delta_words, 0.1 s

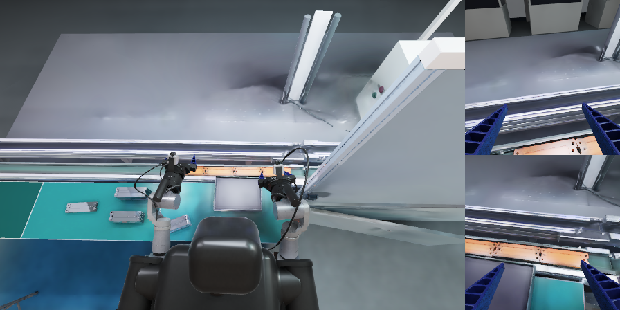R 175 997 376, -11 59 80, 99 1 14, 103. L -267 1010 482, 15 30 94, 99 2 -16, 103. Camera 1222, -2 90 43, 100 2 0

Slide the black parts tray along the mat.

R left 5 down 5 away 2 tipaway 1 ccw 4 close 39
